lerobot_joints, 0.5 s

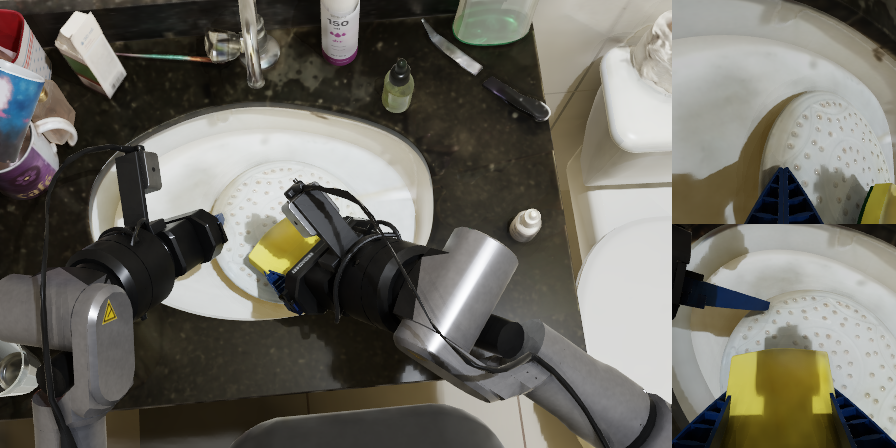R joints -23 -31 34 -122 147 -70 106, 365 7 16, 41 53 -74, 66 -73 -16, 67. L joints -11 4 0 -114 -152 -80 -108, 420 97 -13, 52 -42 -74, 2 -86 51, 0. Camera 122 -19 990, 27 -3 -96, -9 -100 0
{"right_j1.pos": -23.3, "right_j2.pos": -31.1, "right_j3.pos": 33.8, "right_j4.pos": -122.3, "right_j5.pos": 147.2, "right_j6.pos": -70.2, "right_j7.pos": 105.9, "right_grip.pos": 66, "left_j1.pos": -10.9, "left_j2.pos": 4.3, "left_j3.pos": 0.2, "left_j4.pos": -114.5, "left_j5.pos": -151.9, "left_j6.pos": -80.4, "left_j7.pos": -107.7, "left_grip.pos": 0}

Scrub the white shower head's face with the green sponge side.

{"right_j1.pos": -20.4, "right_j2.pos": -31.3, "right_j3.pos": 35.1, "right_j4.pos": -120.1, "right_j5.pos": 149.9, "right_j6.pos": -63.9, "right_j7.pos": 103.5, "right_grip.pos": 26, "left_j1.pos": -10.2, "left_j2.pos": 4.6, "left_j3.pos": -0.1, "left_j4.pos": -114.0, "left_j5.pos": -152.1, "left_j6.pos": -81.4, "left_j7.pos": -107.8, "left_grip.pos": 0}
